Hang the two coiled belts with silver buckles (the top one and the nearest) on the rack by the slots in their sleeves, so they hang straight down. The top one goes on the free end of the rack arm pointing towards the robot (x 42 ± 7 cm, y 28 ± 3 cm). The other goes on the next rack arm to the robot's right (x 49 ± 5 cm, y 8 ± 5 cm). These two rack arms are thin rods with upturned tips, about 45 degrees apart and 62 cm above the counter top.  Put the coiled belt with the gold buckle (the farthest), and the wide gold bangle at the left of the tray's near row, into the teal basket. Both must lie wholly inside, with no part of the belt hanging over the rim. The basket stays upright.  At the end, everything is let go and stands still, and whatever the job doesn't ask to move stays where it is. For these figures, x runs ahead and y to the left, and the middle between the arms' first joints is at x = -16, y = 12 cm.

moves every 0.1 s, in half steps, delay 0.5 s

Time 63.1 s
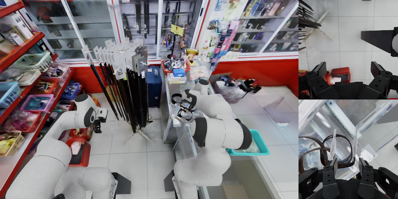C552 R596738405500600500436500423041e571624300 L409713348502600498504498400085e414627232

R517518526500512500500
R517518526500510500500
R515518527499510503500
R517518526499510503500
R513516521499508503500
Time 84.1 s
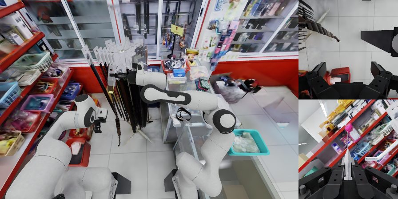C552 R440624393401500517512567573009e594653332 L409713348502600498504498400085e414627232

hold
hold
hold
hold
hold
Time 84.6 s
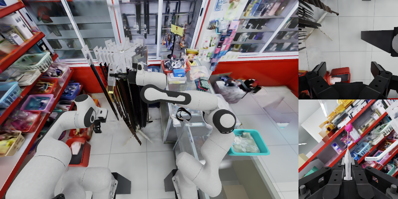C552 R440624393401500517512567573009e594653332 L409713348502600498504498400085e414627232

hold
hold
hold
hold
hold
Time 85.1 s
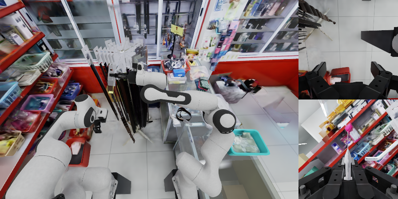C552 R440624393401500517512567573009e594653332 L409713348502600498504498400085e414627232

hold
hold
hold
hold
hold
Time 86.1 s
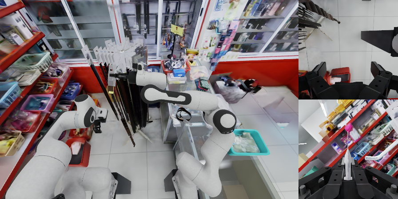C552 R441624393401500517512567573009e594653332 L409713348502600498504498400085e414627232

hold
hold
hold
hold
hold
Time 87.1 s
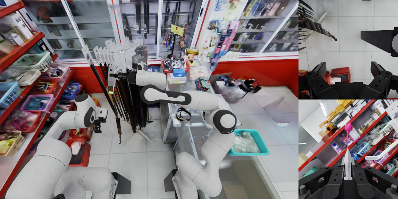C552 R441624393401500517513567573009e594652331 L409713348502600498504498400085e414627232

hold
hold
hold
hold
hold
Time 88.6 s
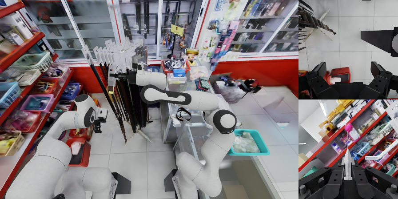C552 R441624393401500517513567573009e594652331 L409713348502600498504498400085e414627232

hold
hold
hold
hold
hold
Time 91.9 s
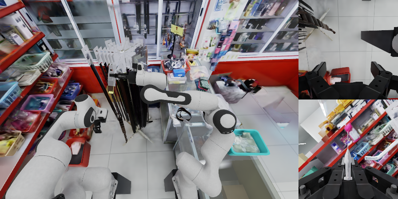C552 R440625393402500517513567573009e594652331 L409713348502600498504498400085e414627232

R506522494
R508524493503496503491
R508518491503496503491
R507512489505494503491
R509506489506494504491
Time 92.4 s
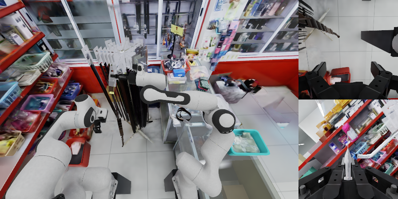C552 R440628395402502519515568572009e594653332 L409713348502600498504498400085e414627232

R508504487506494504491
R508504487506494504491
R508504487504494505491
R509502489504494505491
R510500491502494506491
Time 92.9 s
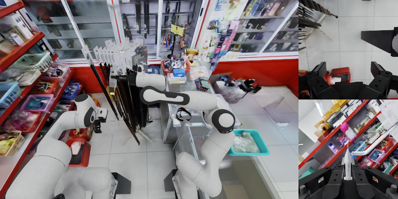C552 R440631396402502519516568571009e594653332 L409713348502600498504498400085e414627232

R510496492502496506491
R509494495
R505496496
hold
hold
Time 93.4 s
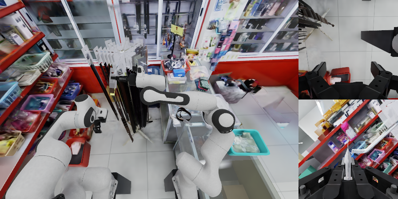C552 R440632395402502518515567573009e595654333 L409713348502600498504498400085e414627232

hold
hold
R497502503
R497502503
R497502503
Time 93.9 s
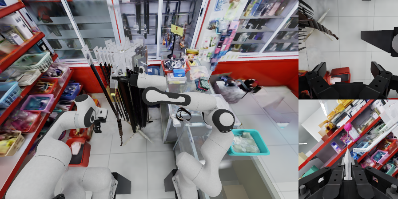C552 R442631394401499516511567573009e596658334 L409713348502600498504498400085e414627232

R497502503
R497502503
R497502503
R497502503
R497502503
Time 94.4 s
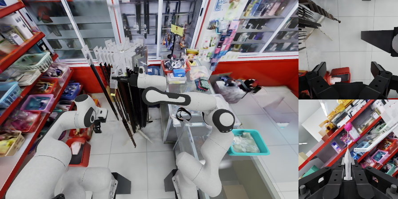C552 R442631394401499516511567573009e596658334 L409713348502600498504498400085e414627232

R497502503
R497502505
R499502504
R499500504
R501500504
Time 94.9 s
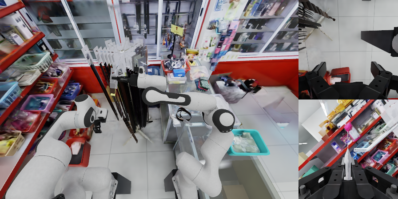C552 R442631394401499516511567573009e596658334 L409713348502600498504498400085e414627232

R501498504
R501498504
R501498504
hold
hold
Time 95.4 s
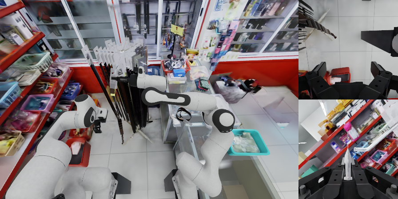C552 R441632394401500517512566574009e596657334 L409713348502600498504498400085e414627232

hold
hold
hold
hold
hold
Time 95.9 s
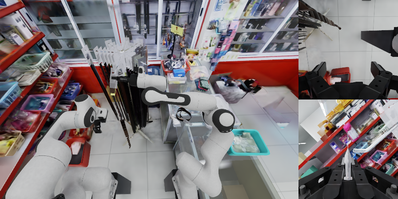C552 R441631395401500517513567573009e596657334 L409713348502600498504498400085e414627232

hold
hold
hold
hold
hold
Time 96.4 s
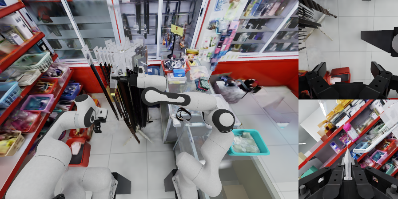C552 R441631395401500517513567573009e596657334 L409713348502600498504498400085e414627232

hold
hold
hold
hold
hold
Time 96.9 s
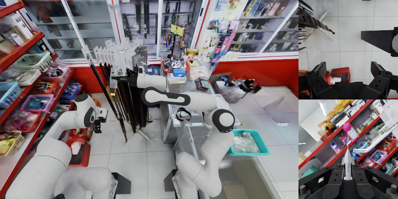C552 R441631395401500517513567573009e596656334 L409713348502600498504498400085e414627232

hold
hold
hold
hold
hold
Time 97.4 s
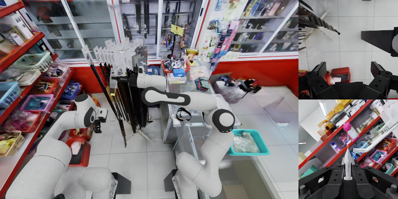C552 R441631395401500517513567573009e596656334 L409713348502600498504498400085e414627232

hold
hold
hold
hold
hold
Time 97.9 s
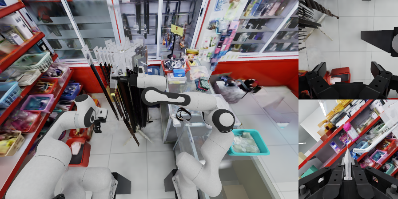C552 R441631395401500517513567573009e596656334 L409713348502600498504498400085e414627232

hold
hold
hold
hold
hold
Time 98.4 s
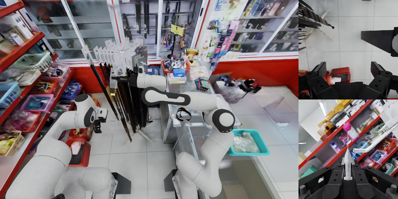C552 R441631395401500517513567573009e596656334 L409713348502600498504498400085e414627232

hold
hold
hold
hold
hold
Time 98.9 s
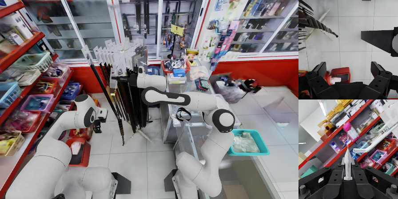C552 R441631395401500517513567573009e596657334 L409713348502600498504498400085e414627232

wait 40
R501504504
R503508508
R504510511
R503514516
R504518518
R502518518
R502518518
R502516518
R501514516
R499514517505498503491
R499514517507496502491
R499514515508496504491
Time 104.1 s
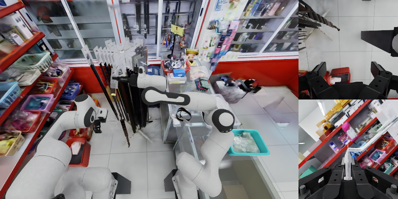C552 R442634397402501518514567573009e596657334 L409713348502600498504498400085e414627232

R497512516518496503491
R497512516528496503491
R496510514528496503491
R497510516534494506491
R495510516540494506491
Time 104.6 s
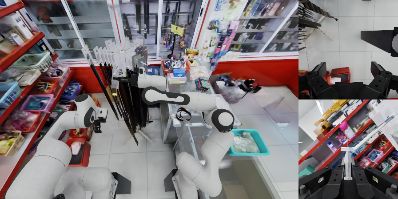C552 R442636399402503519516565574009e596657334 L409713348502600498504498400085e414627232

R496508514535494505491
R495508516537494505491
R496506518543494503491
R494504515535494503491
R495504516537496503491
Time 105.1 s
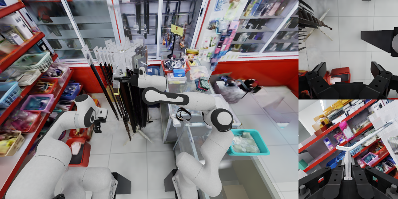C552 R443638401402503519518550585009e596659336 L409713348502600498504498400085e414627232

R496504518540496501491
R495504516536496501491
R495504516530496503491
R496504518528496501491
R493506517524496503491
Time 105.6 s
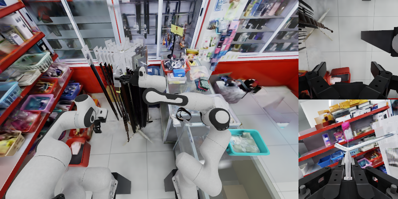C552 R443639404402501519518529594009e596664339 L409713348502600498504498400085e414627232

R494506519518496504491
R492506521516496505491
R492508520512496504491
R492508521512496504491
R492508521512496504491
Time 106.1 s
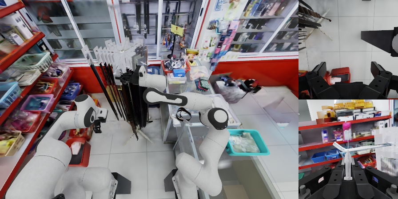C552 R443639407402501519519511598009e595667340 L409713348502600498504498400085e414627232

R492508520512496504491
R492508515510496505491
R492508509508496506491
R491508505506496506491
R491508503504496507491
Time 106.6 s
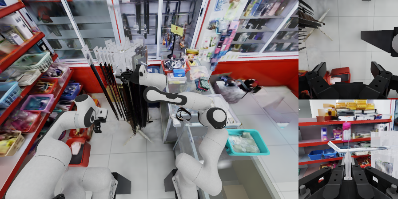C552 R444639410402501518518504598009e594669342 L409713348502600498504498400085e414627232

R492508503504496505491
R492506503504498505491
R495506504502498506491
R497506503
R499504504
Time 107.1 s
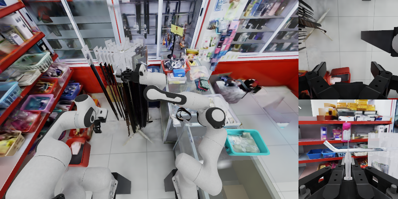C552 R444639411402500518518501598009e593671343 L409713348502600498504498400085e414627232

hold
hold
R501494497
R501494497
R501494497
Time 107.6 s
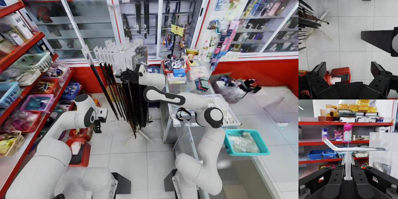C552 R442640411401498516516501599009e593674345 L409713348502600498504498400085e414627232

R501494497
R501496497
hold
hold
hold
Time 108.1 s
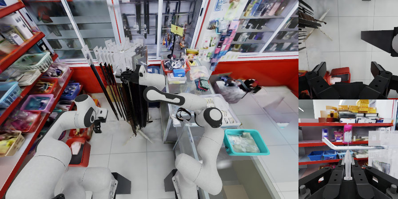C552 R442641412401497516516501599009e592676345 L409713348502600498504498400085e414627232

hold
hold
hold
hold
R500504500
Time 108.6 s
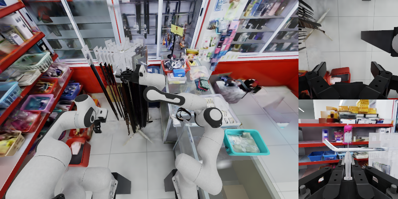C552 R442640412401497516516501599009e592676345 L409713348502600498504498400085e414627232

R503506501
R503506501
R503506501
R502504499
hold
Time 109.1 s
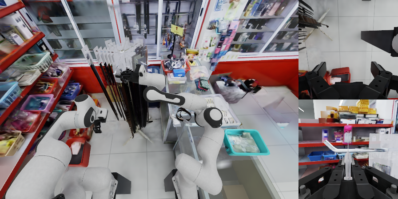C552 R442639411401497516516500599009e592675345 L409713348502600498504498400085e414627232

hold
hold
hold
hold
hold
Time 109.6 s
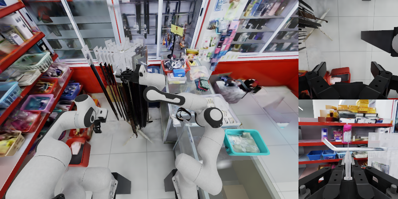C552 R443640412401498517517500599009e593675345 L409713348502600498504498400085e414627232

hold
hold
hold
hold
hold
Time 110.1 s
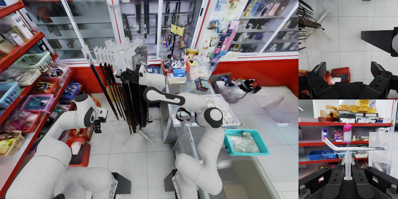C552 R443640411401498517517500599009e593675345 L409713348502600498504498400085e414627232

hold
hold
hold
hold
hold
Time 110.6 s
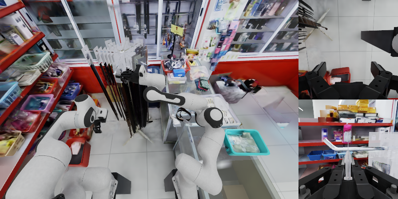C552 R443640411401498517517501599009e593675345 L409713348502600498504498400085e414627232

hold
hold
hold
hold
hold
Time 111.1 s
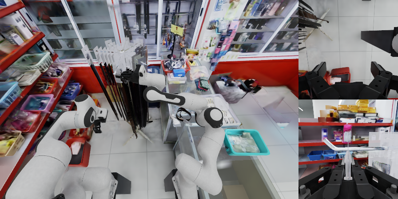C552 R443640411401498517517501599009e593675345 L409713348502600498504498400085e414627232

hold
hold
hold
hold
hold
